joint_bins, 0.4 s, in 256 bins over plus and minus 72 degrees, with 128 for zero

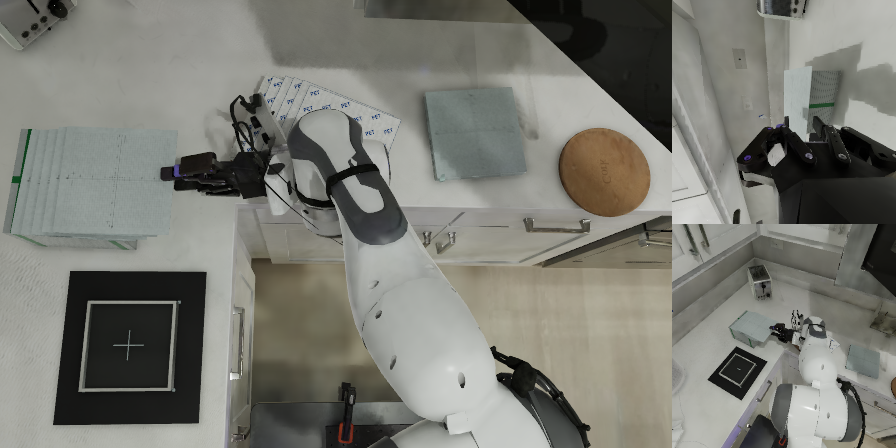R joints 7 22 10 -111 88 113 140, 580 395 139, 1 98 -20, -3 -20 -98, 45. Camera 299 193 990, 23 -7 -97, -2 -100 6

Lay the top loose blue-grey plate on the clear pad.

128 128 128 128 128 129 128 135
